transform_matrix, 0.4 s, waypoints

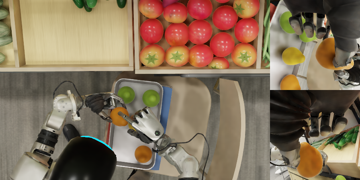R 158 -16 389, -24 73 -64, -59 -63 -50, 58, tips -13 -73 143, -13 -148 138, 5 -90 99, 16 -92 90, 31 -98 80. L 157 27 349, -38 -92 8, 76 -36 -53, 52, tips -20 75 139, -19 142 134, -3 95 93, 11 99 86, 25 101 78. Camera 359 -71 1457, -10 7 -99, 39 -92 -10
right matrix: 0.770 -0.592 -0.238 0.158 -0.259 -0.632 0.730 -0.016 -0.583 -0.501 -0.640 0.389; gripper: 0.058; thumb: -0.013 -0.073 0.143; index: -0.013 -0.148 0.138; middle: 0.005 -0.090 0.099; ring: 0.016 -0.092 0.090; little: 0.031 -0.098 0.080
left matrix: -0.519 0.764 -0.383 0.157 0.146 -0.362 -0.921 0.027 -0.842 -0.534 0.076 0.349; gripper: 0.052; thumb: -0.020 0.075 0.139; index: -0.019 0.142 0.134; middle: -0.003 0.095 0.093; ring: 0.011 0.099 0.086; little: 0.025 0.101 0.078

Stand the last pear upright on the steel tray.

right matrix: 0.764 -0.593 -0.256 0.158 -0.245 -0.633 0.735 -0.002 -0.597 -0.498 -0.628 0.373; gripper: 0.049; thumb: -0.012 -0.077 0.143; index: -0.012 -0.143 0.139; middle: 0.005 -0.090 0.098
left matrix: -0.521 0.764 -0.382 0.157 0.145 -0.362 -0.921 0.027 -0.841 -0.535 0.077 0.349; gripper: 0.046
